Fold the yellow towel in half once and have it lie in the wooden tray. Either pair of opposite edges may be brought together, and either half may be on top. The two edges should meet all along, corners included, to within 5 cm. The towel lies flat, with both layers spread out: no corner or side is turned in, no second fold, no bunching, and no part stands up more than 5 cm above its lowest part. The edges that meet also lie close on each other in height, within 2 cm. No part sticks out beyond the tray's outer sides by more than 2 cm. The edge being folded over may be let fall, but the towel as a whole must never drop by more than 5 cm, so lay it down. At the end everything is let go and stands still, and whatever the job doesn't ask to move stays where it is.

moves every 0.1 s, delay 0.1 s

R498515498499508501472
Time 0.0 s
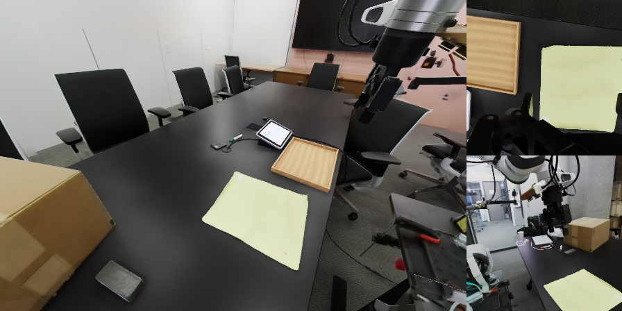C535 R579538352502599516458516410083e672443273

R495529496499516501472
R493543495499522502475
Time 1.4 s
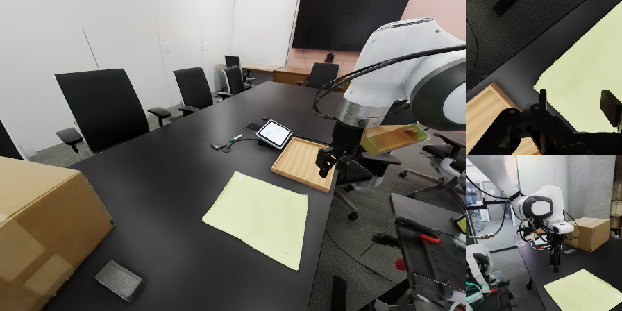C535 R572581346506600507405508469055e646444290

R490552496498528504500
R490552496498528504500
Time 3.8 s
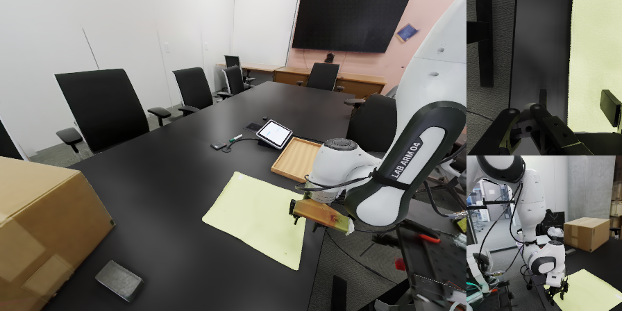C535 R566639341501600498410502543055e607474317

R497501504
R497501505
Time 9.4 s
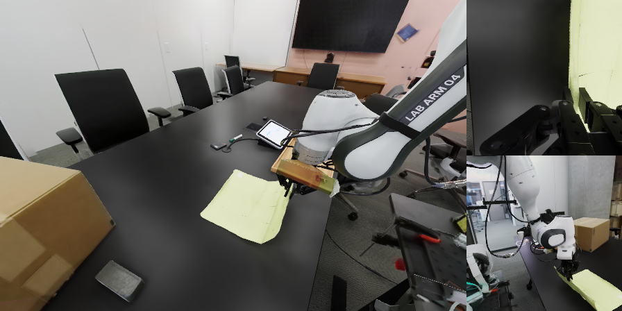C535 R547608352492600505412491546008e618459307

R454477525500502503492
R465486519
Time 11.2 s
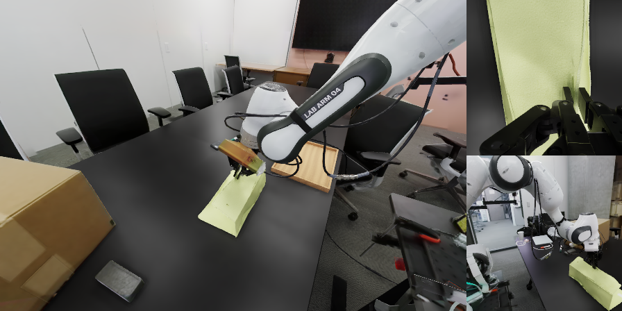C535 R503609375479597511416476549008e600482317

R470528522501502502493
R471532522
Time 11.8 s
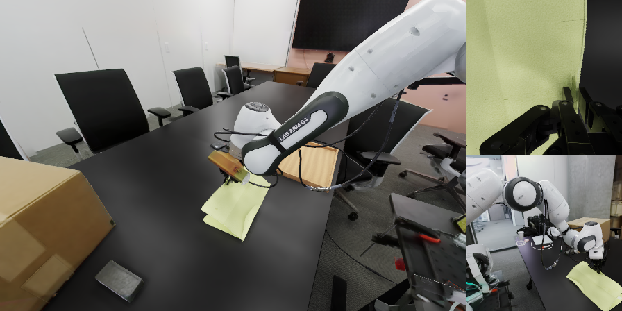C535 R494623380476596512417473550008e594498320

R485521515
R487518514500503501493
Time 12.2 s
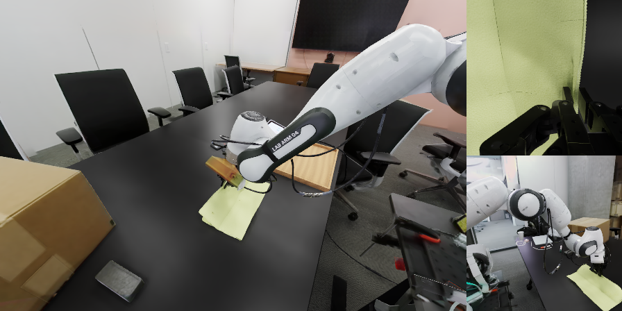C535 R491629381475596513418472550008e592506321

R491510512
R492509511
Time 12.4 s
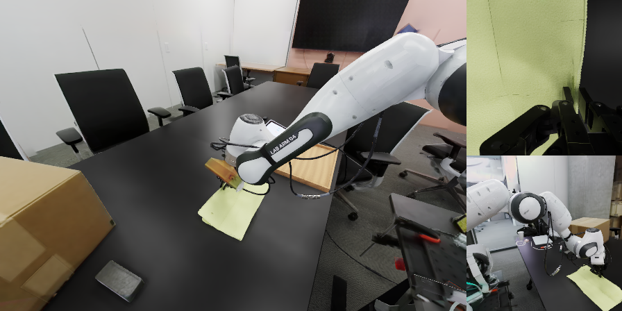C535 R490631382475596513418472550008e591509321

R493509511
R494509510
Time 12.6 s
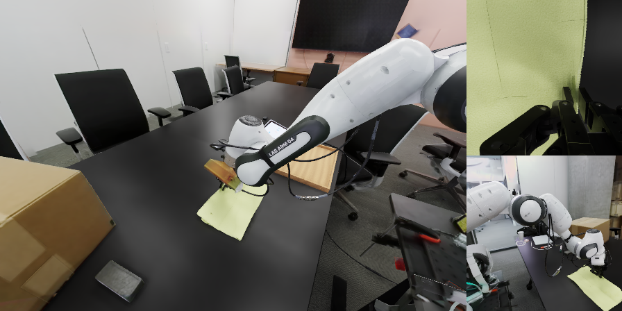C535 R489633382475596513418472550007e591511321

R496506510
R497503509
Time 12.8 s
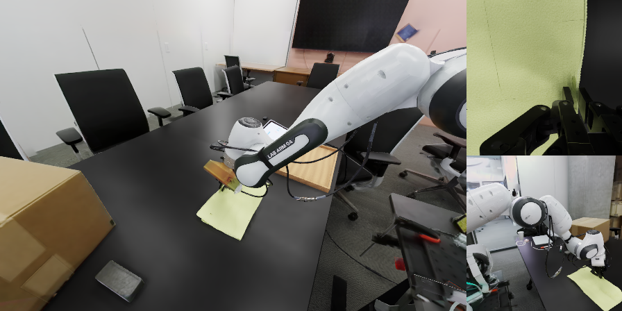C535 R489634382475596513418472550007e591512321

R497501509
R498500509
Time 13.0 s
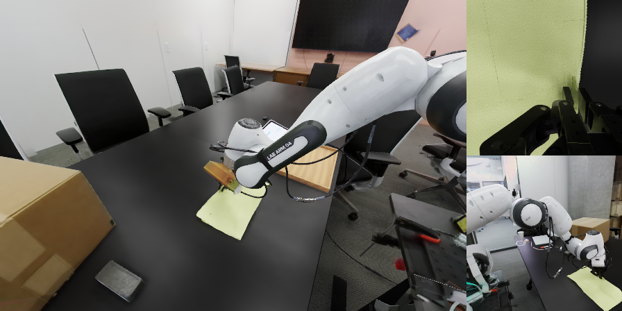C535 R488635382475596513418471550007e591513321

R499500508
R499500508
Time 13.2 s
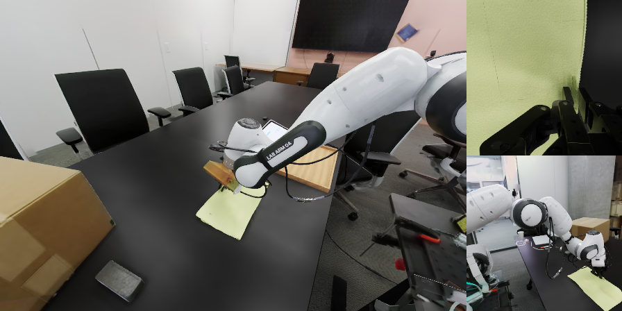C535 R488635383475596513418471550007e591514321

R499500507
R499500505
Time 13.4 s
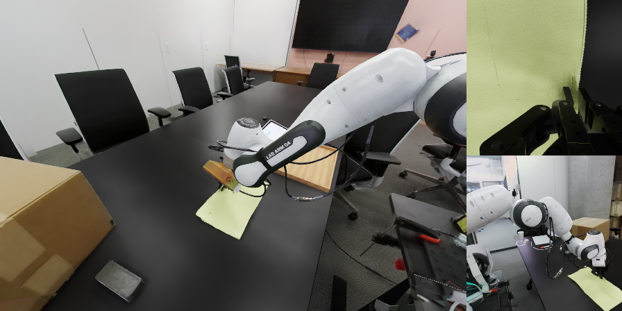C535 R488634383475596513419472551007e591514322

R499500503
hold
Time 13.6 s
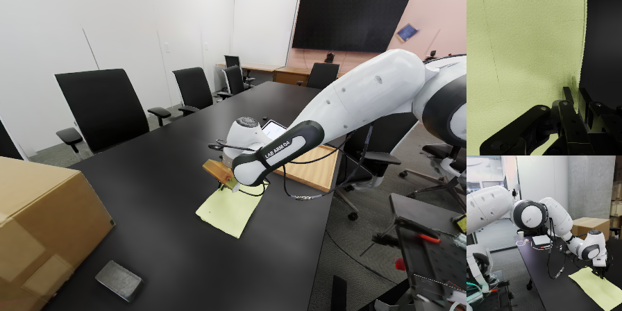C535 R488634384476596513419472552007e591515322

hold
hold
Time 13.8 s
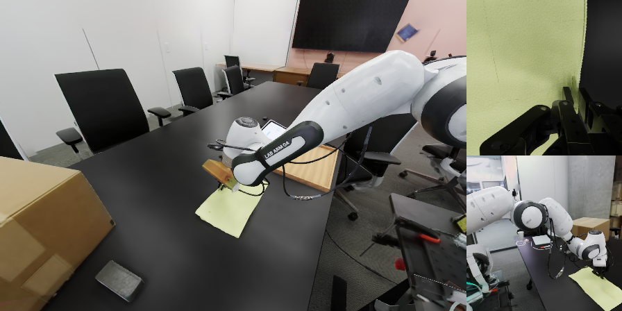C535 R488635385476596513419472552007e591515322

hold
hold
R501499500500500501540
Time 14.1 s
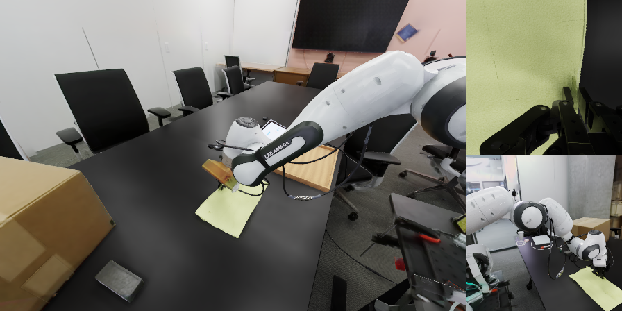C535 R488635385475596513419472552007e591516322

R501499500500500501540
R501499500500500501540
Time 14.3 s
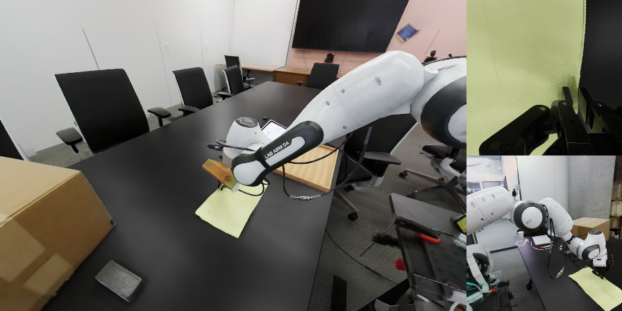C535 R488635385475596513419472552013e591516322

R501499499500500501538
R501500499500499500530
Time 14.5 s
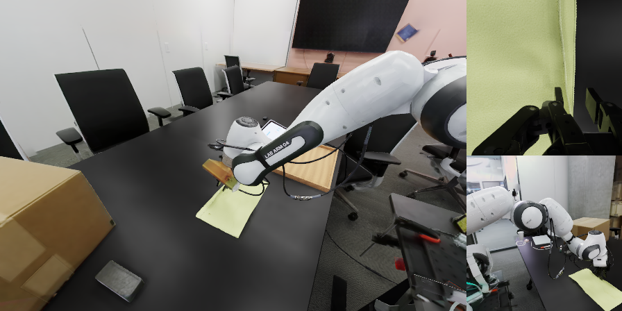C535 R488635385476596513419472552029e591516322

R500500498500499500522
R500500498500499500514
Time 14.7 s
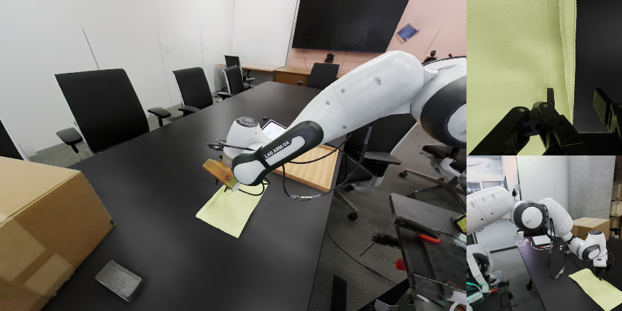C535 R488635385476596513419472552045e591516322

R500500498500499500506
hold
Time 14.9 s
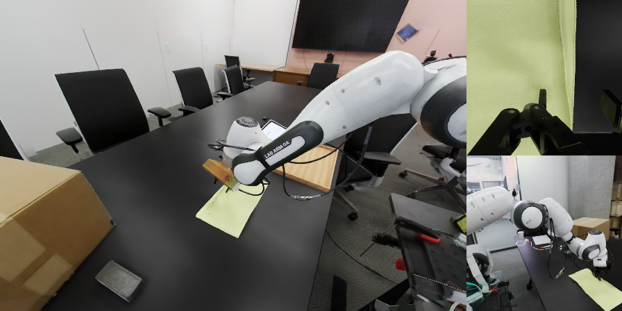C535 R488635385475596513419472552055e591516322

hold
hold
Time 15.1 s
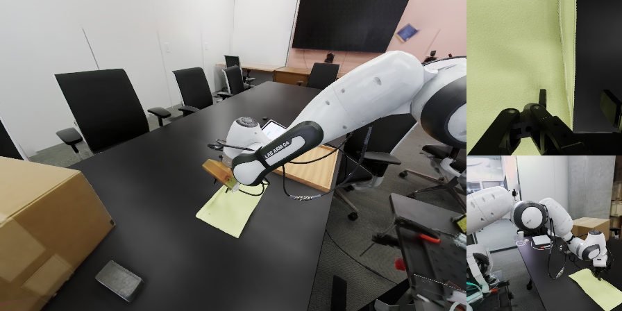C535 R488635385475596513419472552055e591516322

hold
hold
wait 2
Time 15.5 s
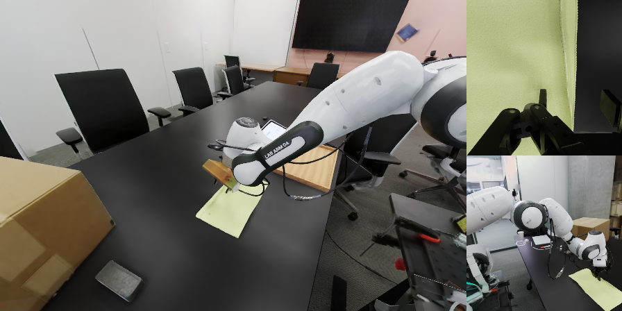C535 R488635384476596513419472552055e591516322

R503484502502493500500
R505470503503487498500
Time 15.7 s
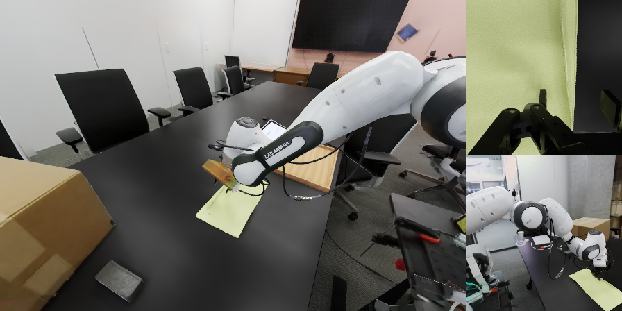C535 R488635385475596513419472551055e591515322

R511465506503481497500
R516465508504478495500
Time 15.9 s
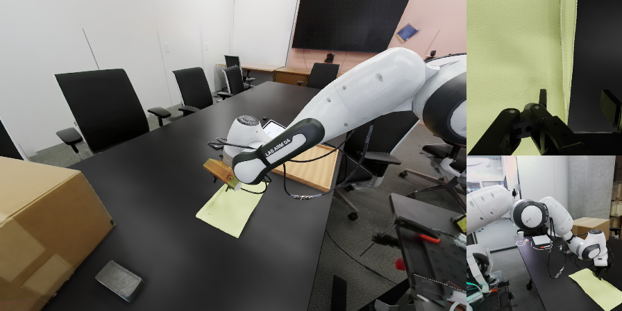C535 R487632385474596513416471545055e592513323

R524477510504476494500
R530489511504474493500
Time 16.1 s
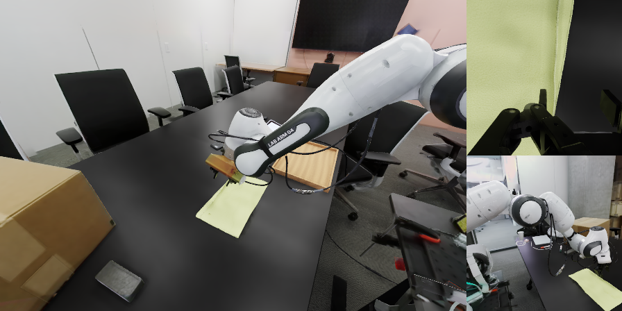C535 R488626387473595513411470534055e593509324

R533498511503473492500
R533502512503473492500
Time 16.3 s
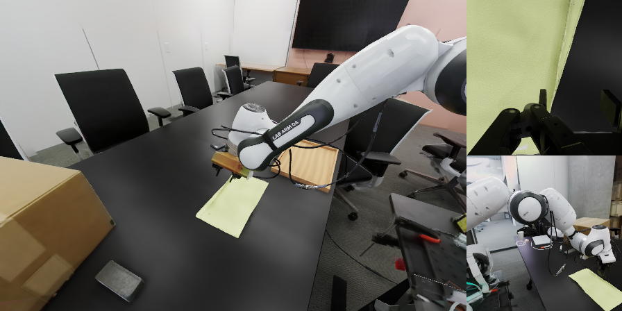C535 R491625389473596512407471522055e595507326

R533502513504473492500
R532501513504473492500
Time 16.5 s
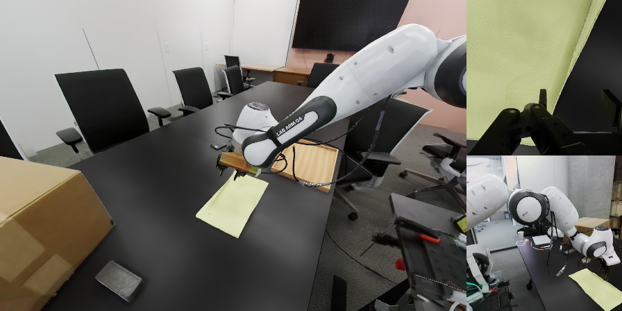C535 R496626392474596511404473508055e598506329

R531501513504473492500
R531500514504473492500
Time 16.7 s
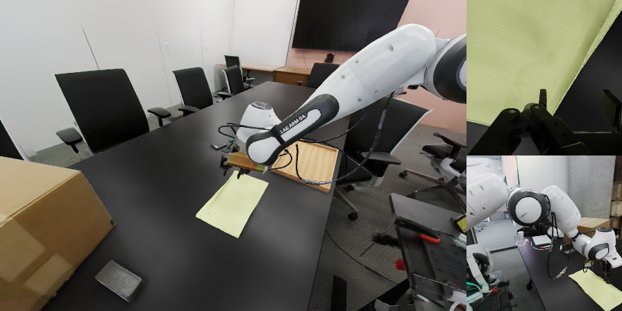C535 R499626394475596510403475494055e600505332

R531500515504473492500
R532500515504473492500
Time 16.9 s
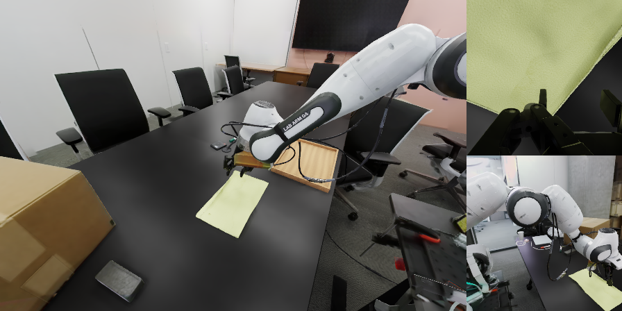C535 R503627396476597509404478480055e602505334

R532500515504472492500
R532501516504472492500
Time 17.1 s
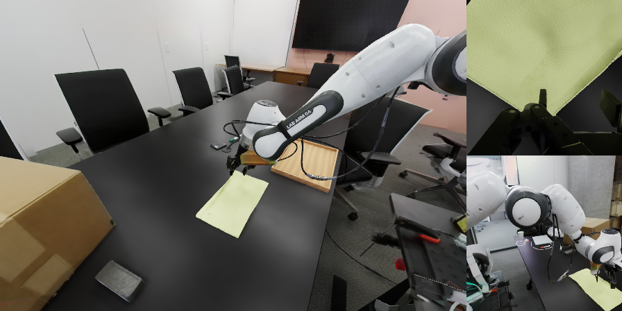C535 R507627399477597508408481466055e605504336

R532501516504473492500
R532501517504473492500
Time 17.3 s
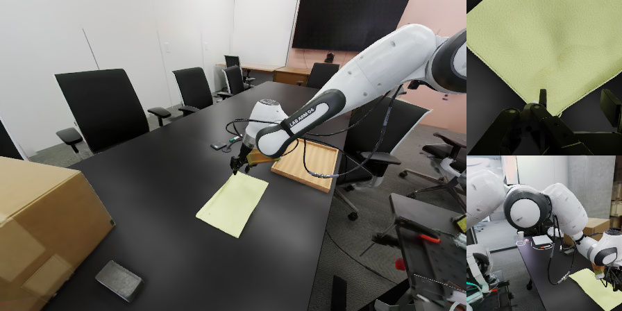C535 R510628401478597508413484453055e607504339

R531502516504473492500
R531503516505473492500
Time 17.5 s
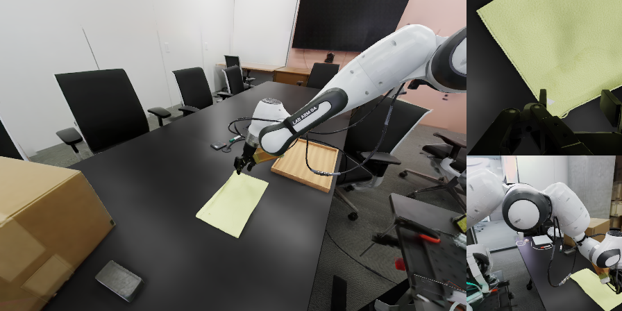C535 R514628404480598507420488441055e609504340

R527511514505474493500
R523517511504476493500
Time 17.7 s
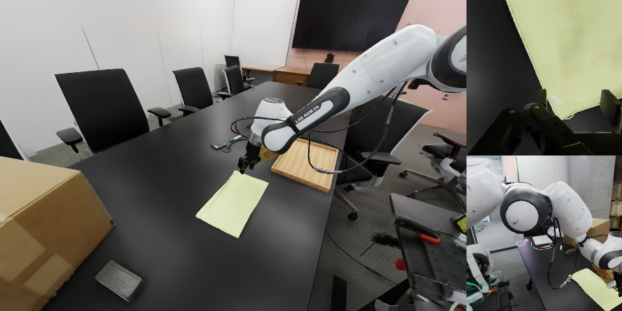C535 R518628406481598507429491430055e611504342

R516517508503483494500
R510520506502487495500
